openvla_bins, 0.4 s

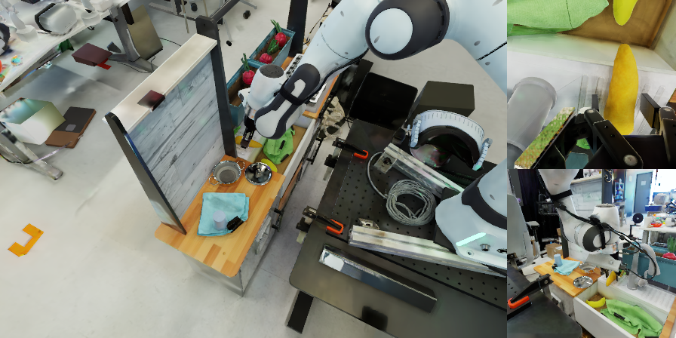R -27 -107 1080, -23 50 84, -28 79 -54, 48. Camera 854, 0 -56 -83

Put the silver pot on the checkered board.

134 118 109 128 129 130 139
